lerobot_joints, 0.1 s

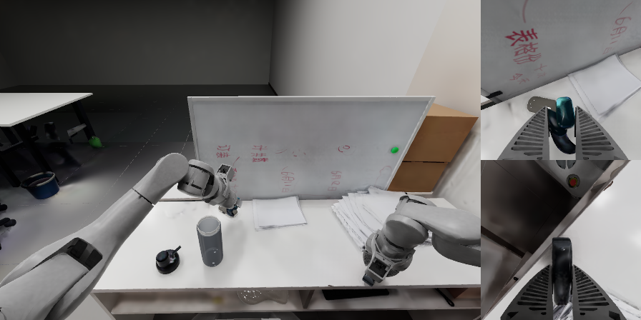R joints -89 -77 -9 -124 -47 -1 74, 230 -423 44, 21 -25 -94, 76 65 0, 36. L joints 42 27 32 -105 -75 72 42, 457 48 116, 54 -26 -80, -42 -91 1, 48. Base. Camera -116 26 686, 85 -1 -53, -1 -100 0
{"right_j1.pos": -88.9, "right_j2.pos": -76.8, "right_j3.pos": -8.8, "right_j4.pos": -123.8, "right_j5.pos": -46.6, "right_j6.pos": -1.4, "right_j7.pos": 74.4, "right_grip.pos": 30, "left_j1.pos": 42.5, "left_j2.pos": 26.7, "left_j3.pos": 31.5, "left_j4.pos": -104.7, "left_j5.pos": -75.0, "left_j6.pos": 71.7, "left_j7.pos": 42.1, "left_grip.pos": 40, "forward.pos": 0.0, "left.pos": 0.0, "turn_left.pos": 0.0}

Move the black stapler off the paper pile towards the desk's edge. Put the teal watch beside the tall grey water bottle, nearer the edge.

{"right_j1.pos": -88.1, "right_j2.pos": -76.2, "right_j3.pos": -10.3, "right_j4.pos": -125.6, "right_j5.pos": -48.1, "right_j6.pos": -1.4, "right_j7.pos": 75.2, "right_grip.pos": 0, "left_j1.pos": 41.5, "left_j2.pos": 26.9, "left_j3.pos": 33.3, "left_j4.pos": -105.8, "left_j5.pos": -74.9, "left_j6.pos": 72.2, "left_j7.pos": 40.2, "left_grip.pos": 5, "forward.pos": -0.1, "left.pos": 0.0, "turn_left.pos": 0.0}
